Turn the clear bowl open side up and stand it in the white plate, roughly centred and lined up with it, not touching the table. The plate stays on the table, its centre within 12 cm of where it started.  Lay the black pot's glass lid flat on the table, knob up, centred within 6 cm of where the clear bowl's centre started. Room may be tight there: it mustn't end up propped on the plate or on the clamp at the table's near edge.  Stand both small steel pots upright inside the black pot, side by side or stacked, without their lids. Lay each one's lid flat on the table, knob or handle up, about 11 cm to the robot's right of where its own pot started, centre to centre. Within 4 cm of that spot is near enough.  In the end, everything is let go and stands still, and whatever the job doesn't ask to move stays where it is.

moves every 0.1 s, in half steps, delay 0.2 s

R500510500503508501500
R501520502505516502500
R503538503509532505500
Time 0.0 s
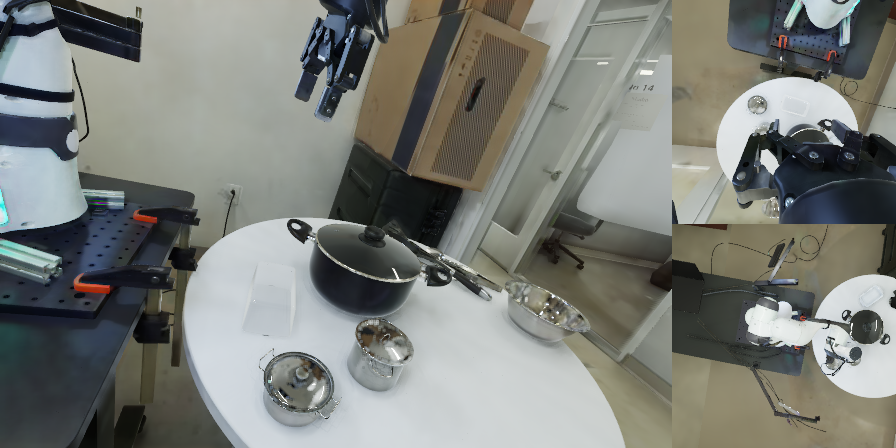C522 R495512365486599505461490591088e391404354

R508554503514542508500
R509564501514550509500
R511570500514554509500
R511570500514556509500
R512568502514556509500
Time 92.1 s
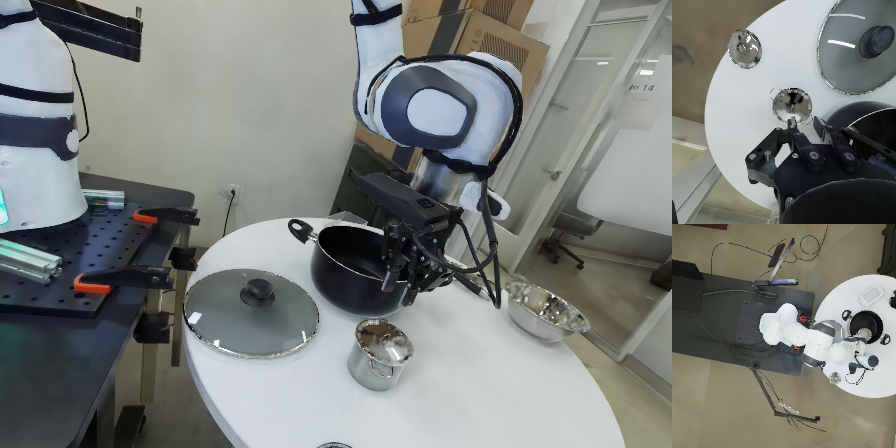C522 R545568360498600498450501587036e461424353

R507514484
R508518486
R507522484
R508522488505500496500
R510520492505500496500
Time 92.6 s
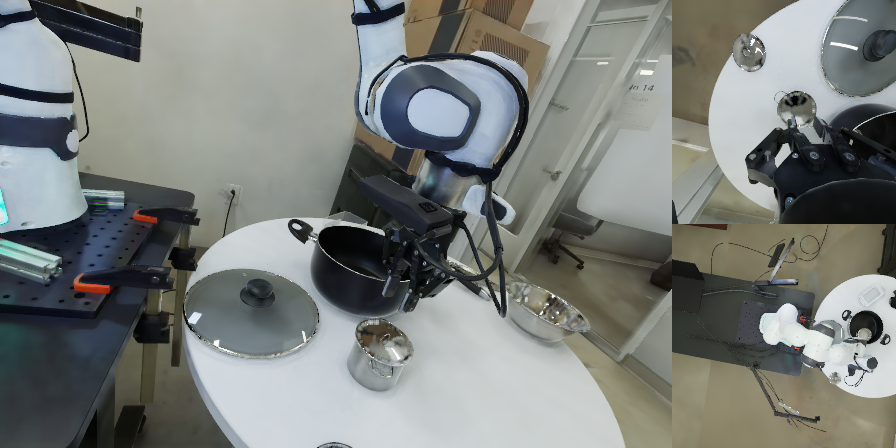C522 R545568357498600498450501587036e461424352

R511518496505500496500
R512518497505500496500
R512516497505500496500
R512516497505500496500
R509516496
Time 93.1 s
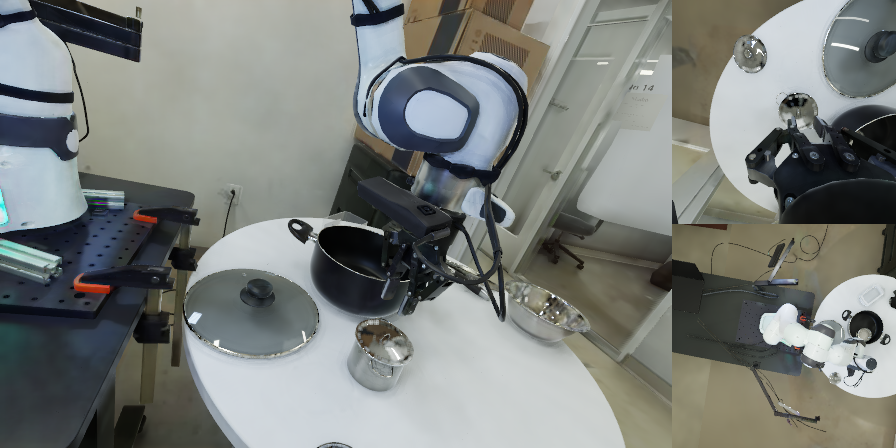C522 R545569356499600498451501587036e461424352

R507512497
R506506500
R504500500
R505496502
R505496502
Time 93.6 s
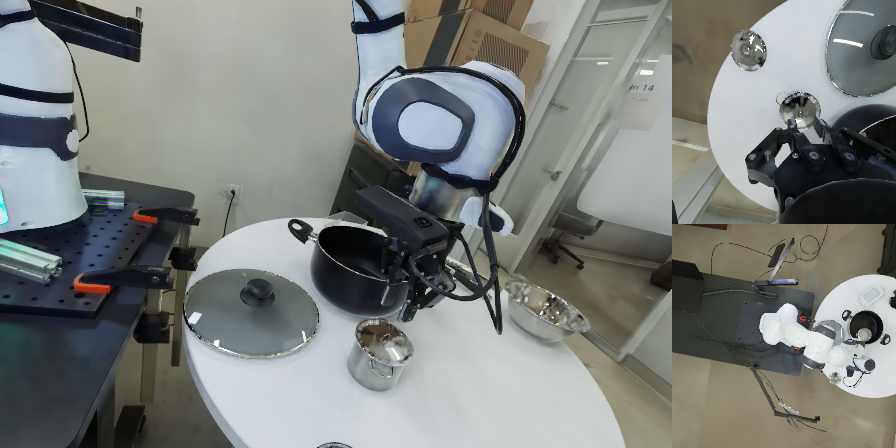C522 R545571356500600500451500587036e462425351

R503498503
hold
hold
hold
R499518503
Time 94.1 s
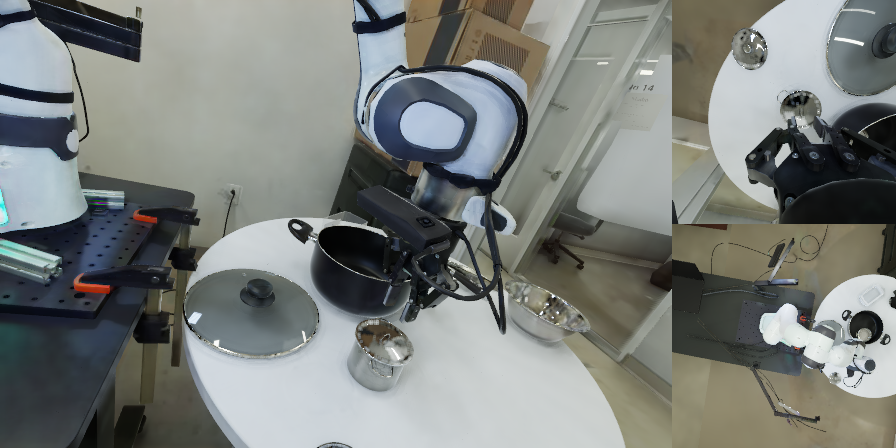C522 R546571356500600500451500587036e463426351

R500536504
R500554504
R503566503
R505568502
R508564499
R509544496
R509524496
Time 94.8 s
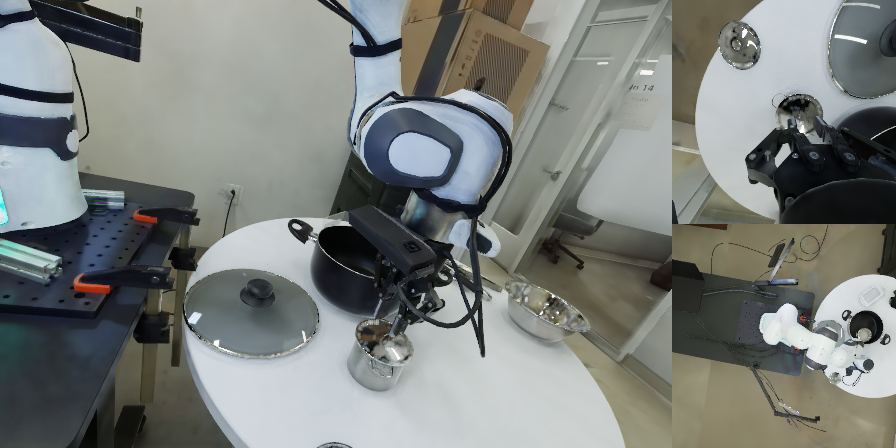C522 R545580357499600502451498587036e467430351

R509508494
R508500493
R506498493495498498464
R503498492496498500464
R502500495496500500468
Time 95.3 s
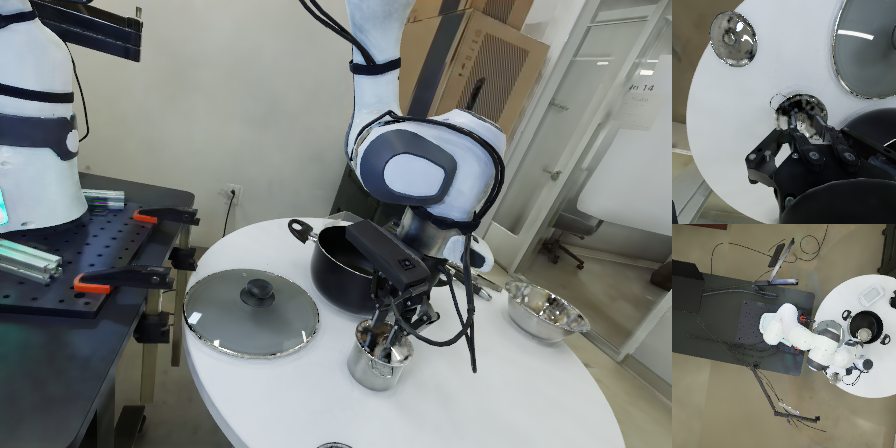C522 R546584357499600502450498587034e470434351

R501500497497502499478
R499500498497502499487
hold
hold
hold
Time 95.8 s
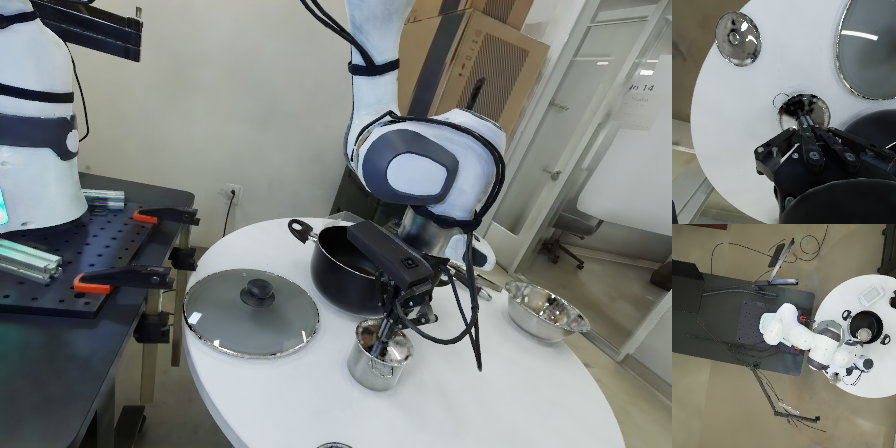C522 R546584357500600500450500586002e470434351

hold
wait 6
R498478501
R498454501
R498438501
R494424502
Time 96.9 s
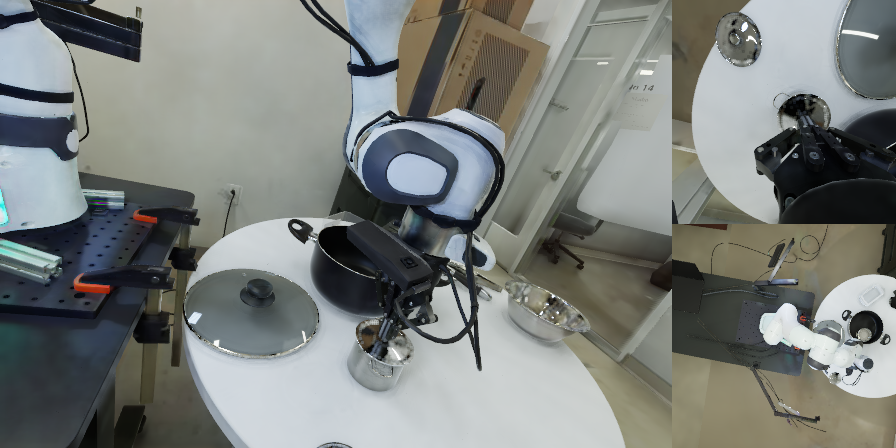C522 R547584357500600500450500587002e469433351

R488436503
R484454504
R484472504504500505498
R484482504505500507498
R486486503505500507498
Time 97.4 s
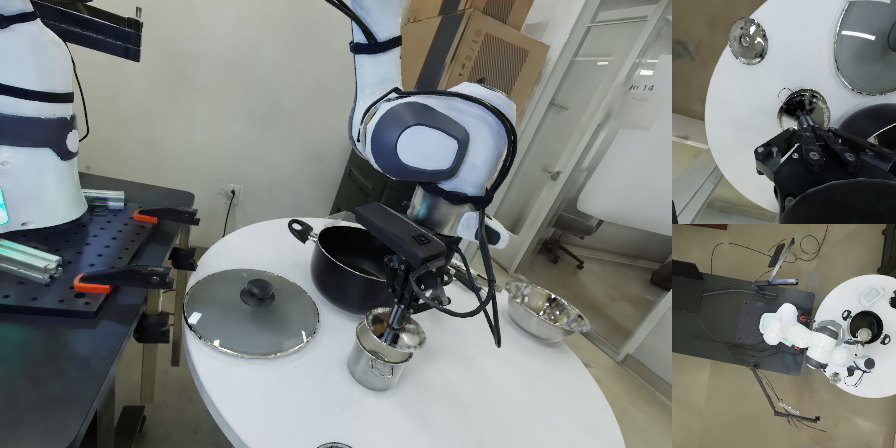C522 R548576356502600498450503587002e466429352

R489486504504500505498
R493486503
R494488500
R496492500
R497496499
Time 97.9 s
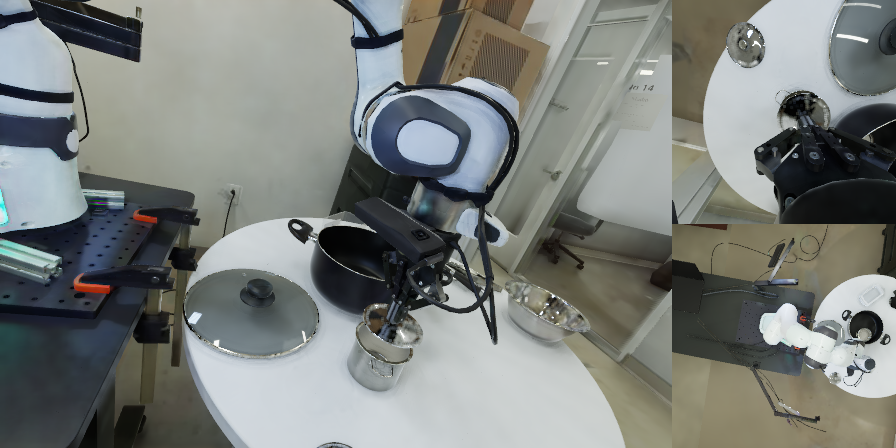C522 R547575357500600500451500587002e465428352

hold
hold
hold
hold
hold
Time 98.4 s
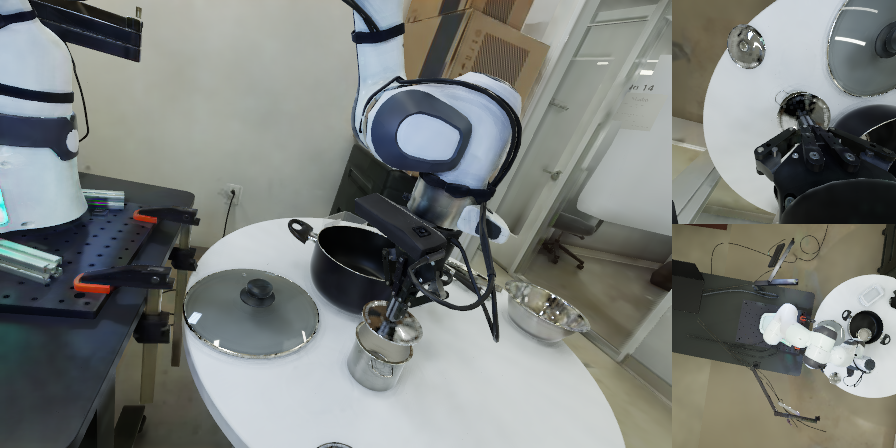C522 R546574357500600500450500586002e464427351

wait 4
R512510482500498500498
R520518464500494500498
R537496436500488500498
R551472416500482500498
R554436414501480502498
R552406424501478502498
R545386435501476502498
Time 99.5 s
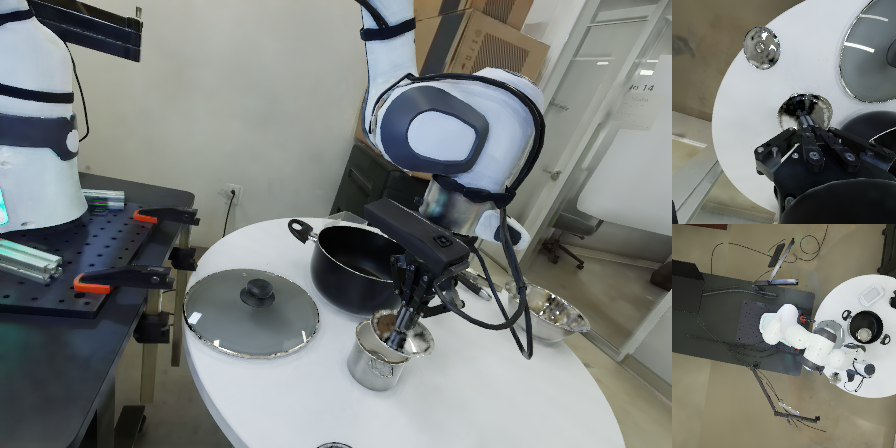C522 R549572348500600500444500583002e463427348

R539374442500474500498
R533434448500470500498
R530500452500468500498
R522544463501472502498
R519582473501478504498
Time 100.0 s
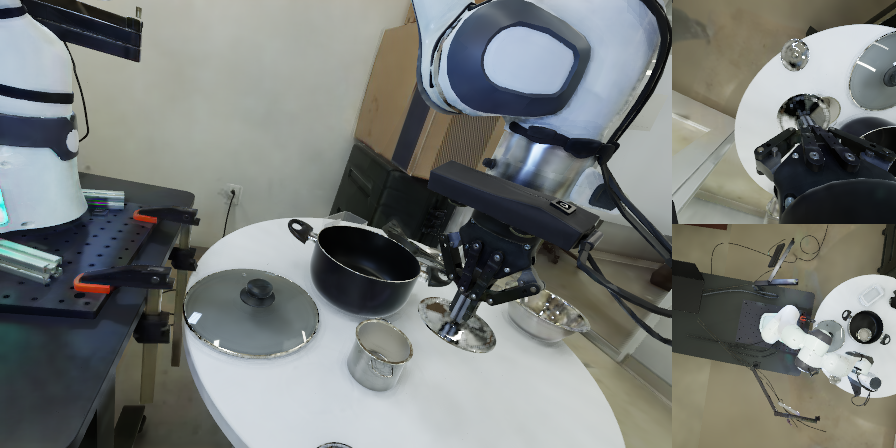C522 R557553335501600499431501573002e459424344

R525600477501480502498
R530608478499482498498
R532614477499484496498
R532616477499484496498
R530612478497486497498
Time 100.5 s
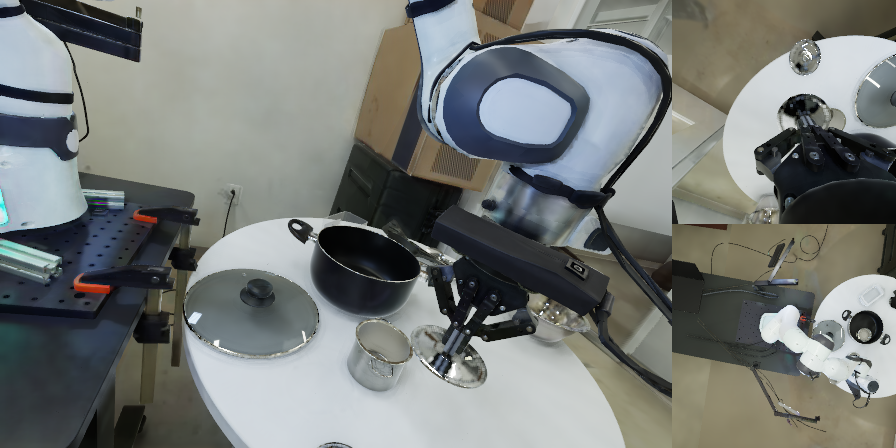C522 R557565331498600501422498563002e464430340

R530612478497486497498
R531606479496488495498
R529594482496490495498
R528584483496492495498
R526572485494494496498
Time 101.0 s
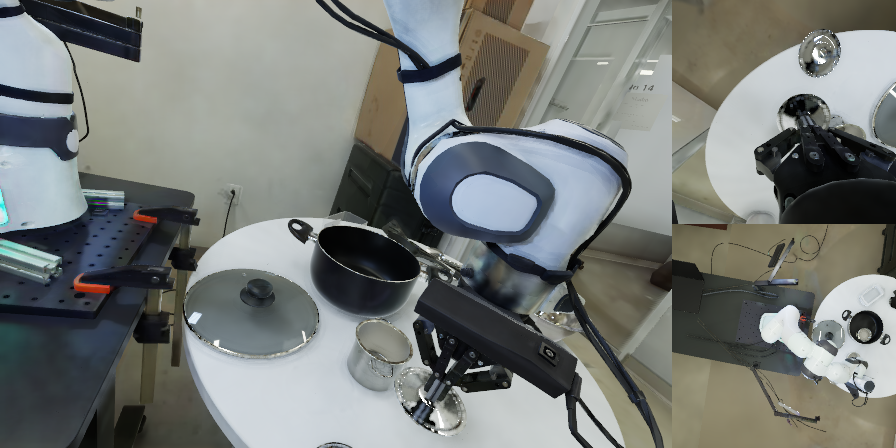C522 R558583330498600502417497556002e471441337

R525562486494494496498
R523554489494494496498
R522544489494496496498
R520540490494496496498
R520538490494496496498
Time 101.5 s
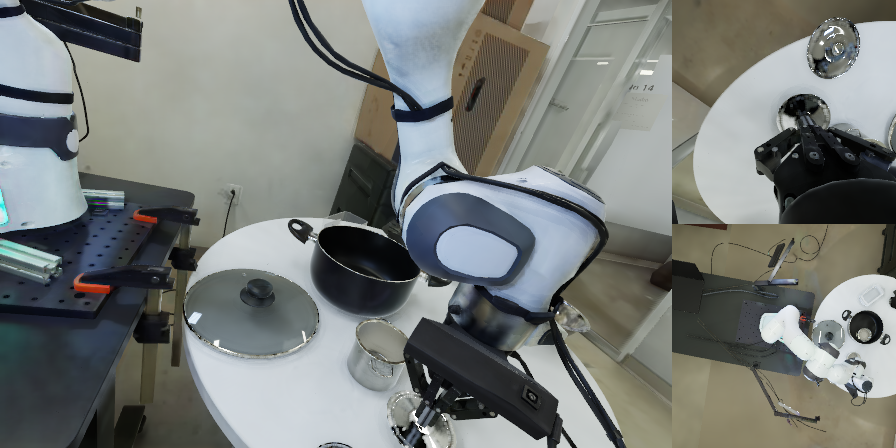C522 R559593329498600503416497554002e475448335

R518538491494496496498
R518538491495496498498
R518538491495498498498
R518534491494498496498
R518530491492498497498
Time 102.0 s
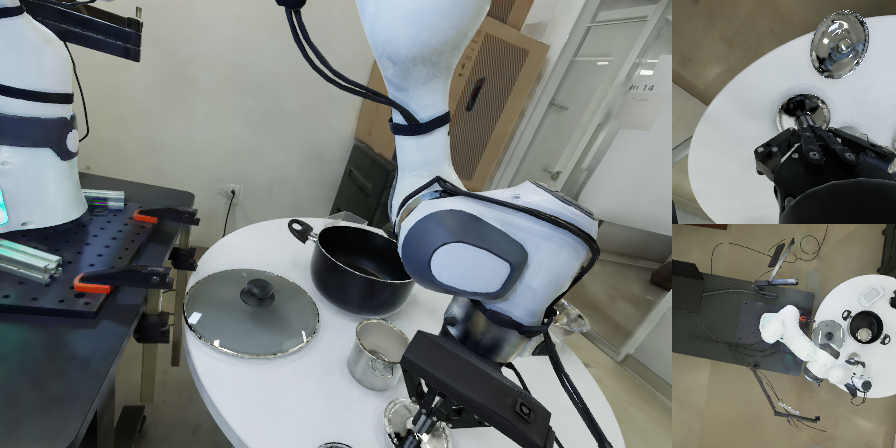C522 R559596329498600503416497554002e476451335

R516524492492496497498
R516520492492498497498
R516518492494498496498
R516518492494498496498
R512518493
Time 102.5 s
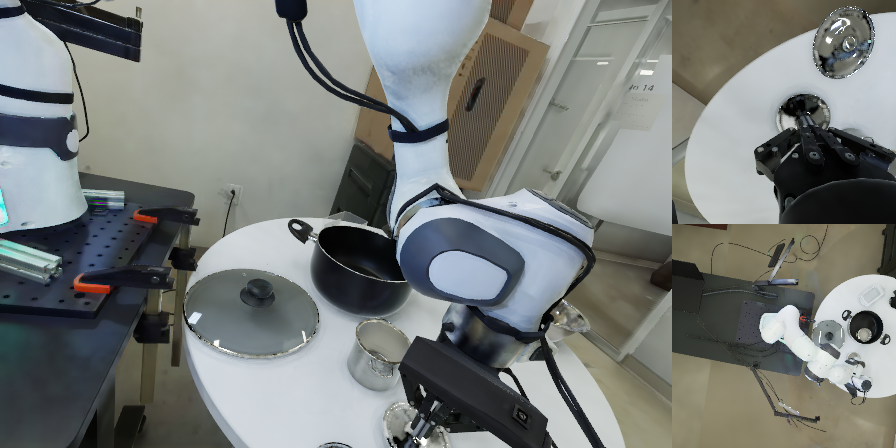C522 R559598329498600502416497554002e477452335

R509514496
R506508498
hold
hold
hold
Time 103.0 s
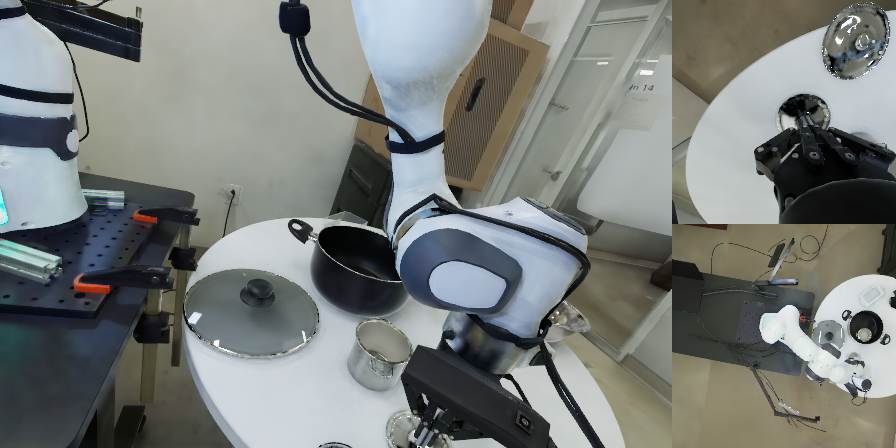C522 R561600328500600500415500552002e478455336

hold
hold
hold
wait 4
R496500501501500502523
R496500501501500502523
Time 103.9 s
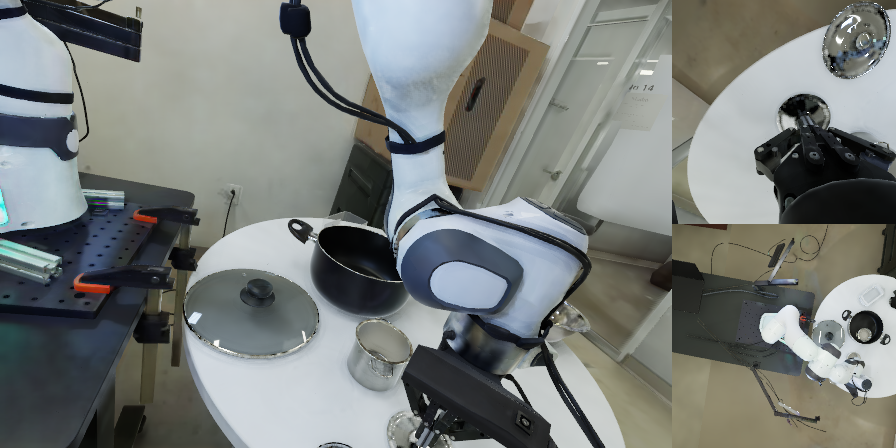C522 R562600327500600500415500553002e478455336

R496500501501500502520
R498498501501500502511
hold
hold
hold
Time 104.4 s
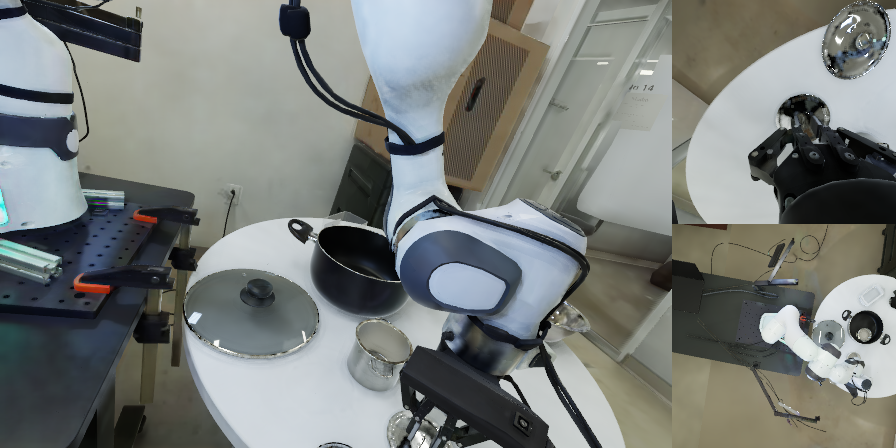C522 R561601327500600500415500553025e478455336

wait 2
R500496500
R500496500
hold
R501476502
R501454502
